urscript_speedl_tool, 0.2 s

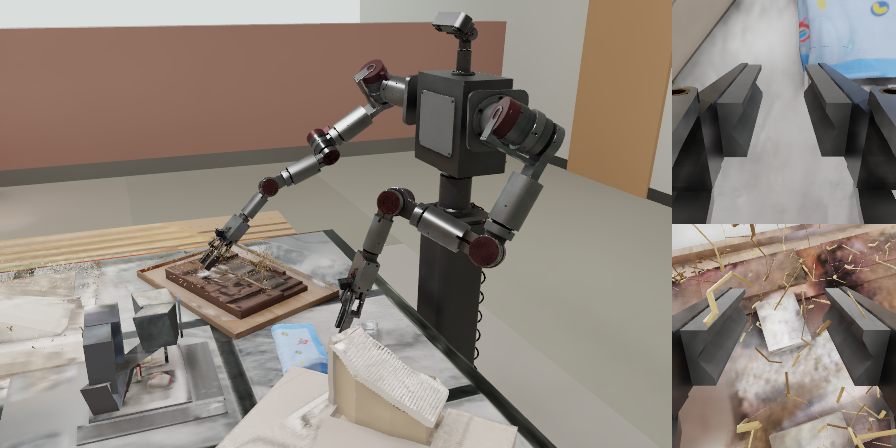R -451 854 1935, -63 70 -34, -48 0 88, 44. L 15 788 1386, -33 94 -8, -23 0 97, 25. Camera 943, 0 34 94, 100 0 0

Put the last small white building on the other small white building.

speedl(in_tool([-0.006, -0.002, 0.008, 0.00, 0.00, -0.01]), a=5) # right
rq_move(115) # right
speedl(in_tool([0.000, 0.000, 0.000, 0.00, 0.00, 0.00]), a=5) # left
rq_move(174) # left
